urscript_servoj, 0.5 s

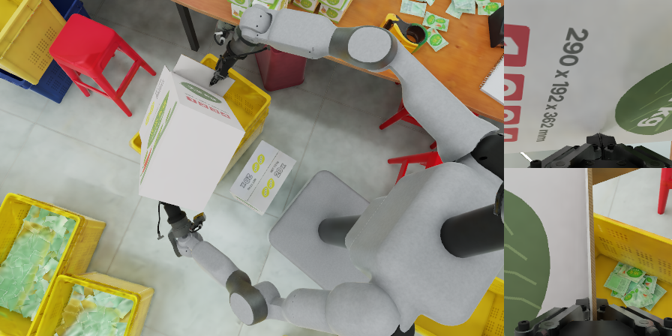R joints -155 -76 86 28 103 -38 -41, 749 -64 62, 26 55 -79, 57 -75 -34, 3. L joints 30 -62 12 -30 56 -30 -64, 683 305 69, 84 -40 37, 31 -21 -93, 0. Camera 305 228 1072, 12 -15 -98, -77 -64 0
servoj([-2.7023, -1.3221, 1.5018, 0.4947, 1.7993, -0.6563, -0.7163]) # right
rq_move(246) # right
servoj([0.5245, -1.0815, 0.2051, -0.5298, 0.9846, -0.5263, -1.1163]) # left
rq_move(255) # left

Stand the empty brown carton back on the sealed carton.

servoj([-2.7015, -1.3235, 1.4990, 0.4963, 1.7939, -0.6550, -0.7249]) # right
rq_move(255) # right
servoj([0.5251, -1.0818, 0.2074, -0.5324, 0.9859, -0.5261, -1.1194]) # left
